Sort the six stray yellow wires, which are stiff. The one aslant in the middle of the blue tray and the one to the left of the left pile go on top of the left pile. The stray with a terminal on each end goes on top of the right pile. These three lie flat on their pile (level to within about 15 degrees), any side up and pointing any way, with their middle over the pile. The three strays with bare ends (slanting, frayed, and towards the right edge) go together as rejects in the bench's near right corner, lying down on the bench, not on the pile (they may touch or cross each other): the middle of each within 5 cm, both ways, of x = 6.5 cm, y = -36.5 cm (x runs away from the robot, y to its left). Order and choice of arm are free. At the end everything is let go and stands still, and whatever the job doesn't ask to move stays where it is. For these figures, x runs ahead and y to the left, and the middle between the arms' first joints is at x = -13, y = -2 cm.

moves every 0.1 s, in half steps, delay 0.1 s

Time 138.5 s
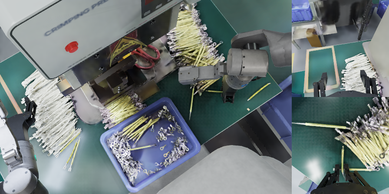C576 R552765315500600500504500600011e620656320 L418731300467555577591497542073e463724181

R501502498498500499489
hold
Re493486505
R502490501e496482503
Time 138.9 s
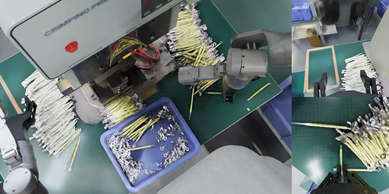C576 R552766315500600499504501600003e620656320 L418731300467555577591497542073e463724181

R501480503
R497462501
R498450499
R495466502
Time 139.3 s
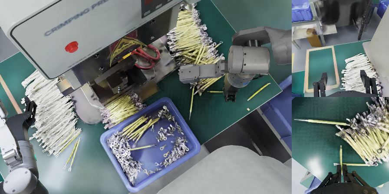C576 R553759315501600499503501600004e621654319 L418731300467555577591497542073e463724181

R495486502
hold
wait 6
R518500505500484500497
R536500508500468500497
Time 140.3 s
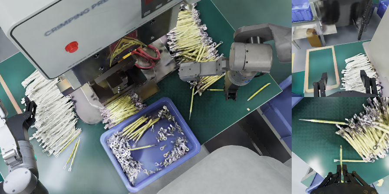C576 R553757315500600499498501600004e624653316 L418731300467555577591497542073e463724181

R553502508500464500497
R556502510499464502497
R559506509500464500497
R556510510500466500497e552522435
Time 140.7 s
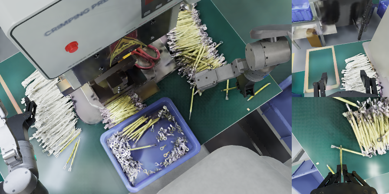C576 R565758318500600500470500595004e632653308 L418731300467555577591497542073e463724181

R533508502499482502497
R530516503498486499497
R529520505498480499497
R529520505500482500497
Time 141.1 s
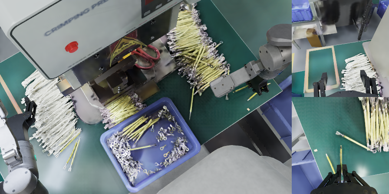C576 R570760319500600500457500590004e638655300 L418731300467555577591497542073e463724181

R524516502500486500497
R519516499498486499497e500488500
R515514501498488499497e496486507
R518516496499488497497
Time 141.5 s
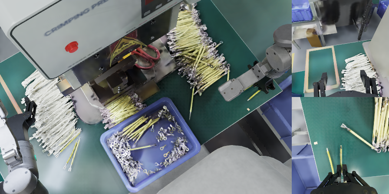C576 R574762320499600500447499585004e640655298 L418731300467555577591497542073e463724181

R514516499499486497497
R511514501500486500497
R512512502500488500497
R510508499498496499514
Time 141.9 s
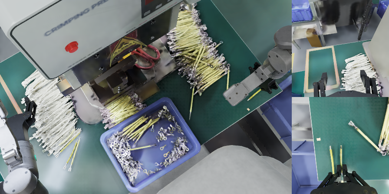C576 R576765321499600500438499579004e639654298 L418731300467555577591497542073e463724181

R508506498499500497508
R504504497499500497505
R502504496
R502504496
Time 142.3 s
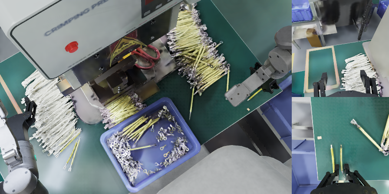C576 R576765321500600500438500579012e639654298 L418731300467555577591497542073e463724181

R504504497
R503502499
hold
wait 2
R500486500
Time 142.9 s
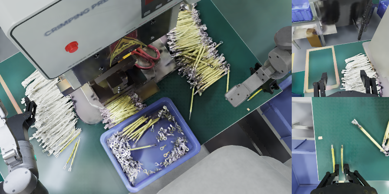C576 R577766320500600500438500579012e639654298 L418731300467555577591497542073e463724181

R500472500
R471468498503486504500
R447472494503470504500
R431480489501466503500
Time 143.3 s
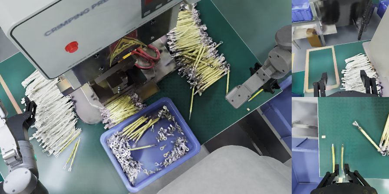C576 R574762319500600499433501574012e639654298 L418731300467555577591497542073e463724181

R426488489502470501500
R443492492502478501500
R442494489502478501500
R433498489500474500500
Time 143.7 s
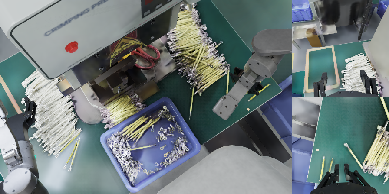C576 R561760316500600500419500558012e630655311 L418731300467555577591497542073e463724181

R444498490499478502500
R445498493502478501500e454512539
R433500489502474501500
R445502488499478502500
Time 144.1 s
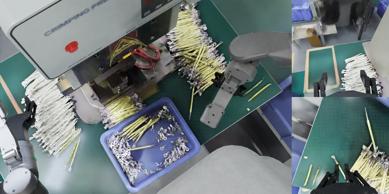C576 R550760314500600500411500545012e621656319 L418731300467555577591497542073e463724181

R453500490500480500500
R453500490500482500500
R453500490500482500500
R464500494500486500500
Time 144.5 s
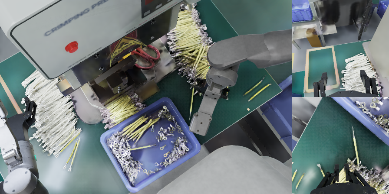C576 R540760312500600499405500532012e610657326 L418731300467555577591497542073e463724181

R471498495502488501500
R477498496500488500500
R479500497500488500500
R481498501502492501500
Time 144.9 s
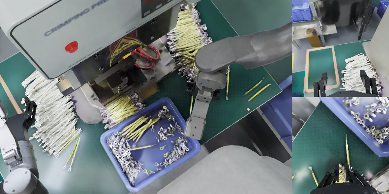C576 R534760310500600499403501522012e603658329 L418731300467555577591497542073e463724181

R484498500502492501500
R484498500500492500500e477486508
R484498500500492500500e477484508
R485496506502494501500
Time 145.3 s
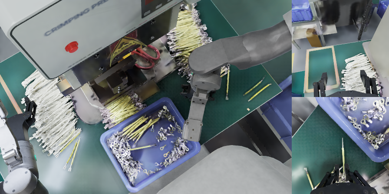C576 R532760309501600499401501517012e599657330 L418731300467555577591497542073e463724181

R492498502
R496498503
R496498503
R498498504
R498498504
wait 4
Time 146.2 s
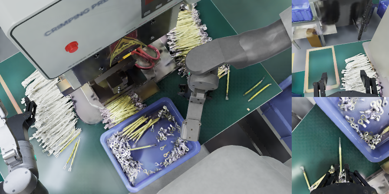C576 R530760310500600499401500515012e598656331 L418731300467555577591497542073e463724181

R501504498
R499510497
R502512496
R503514495500498500500
R501516494
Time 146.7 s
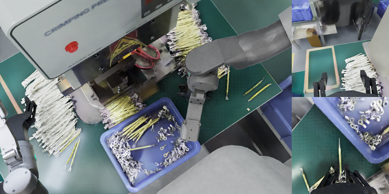C576 R530761310500600500401500515012e597657331 L418731300467555577591497542073e463724181

R501514494
R502514496
R502516496
R502514496
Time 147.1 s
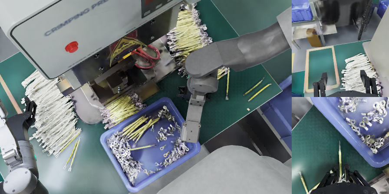C576 R530764309499600500401500514012e597658331 L418731300467555577591497542073e463724181

R502510496
R501510498
R501510498
R501510498
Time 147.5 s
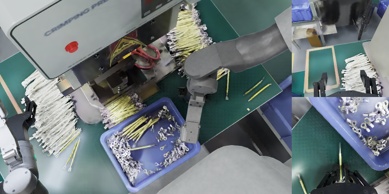C576 R530766309500600500401500514012e596659331 L418731300467555577591497542073e463724181

R501510498
R500500500
hold
hold
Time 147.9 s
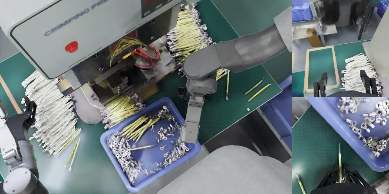C576 R530766310500600499401500514010e595659331 L418731300467555577591497542073e463724181

hold
R500504500
R500506500
R500506500500500500489
R500506500500500500490
R501502498
hold
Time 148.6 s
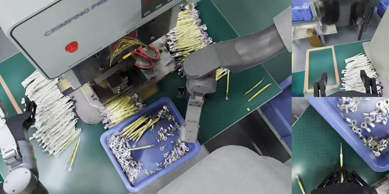C576 R530767310500600500401500514004e595659331 L418731300467555577591497542073e463724181

R499492490
R499482481
R496462477
R493446480
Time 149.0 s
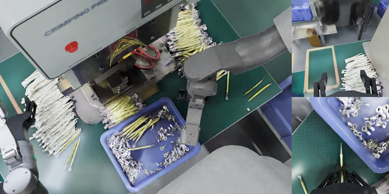C576 R530765307500600499401501514004e595659331 L418731300467555577591497542073e463724181

R493464492
R496486500
R499496502
R499496502
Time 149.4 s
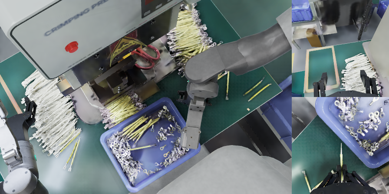C576 R529759306500600499401500514004e598656331 L418731300467555577591497542073e463724181

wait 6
R528500511500514500497
R556500522500526500497
R544502515500520500497
R543502517500516500497
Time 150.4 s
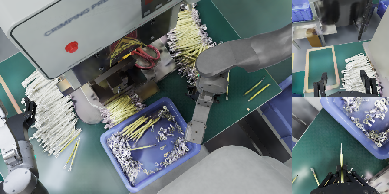C576 R537759308500600499403500526004e606656328 L418731300467555577591497542073e463724181

R556500524502518501497
R562502525500522500497
R563502523500522500497
R566502525500522500497
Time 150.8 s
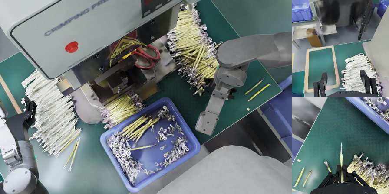C576 R548759313500600500408500540004e618655321 L418731300467555577591497542073e463724181

R563500523500520500497
R560506524500520500497
R557510520500520500497
R552512522500518500497
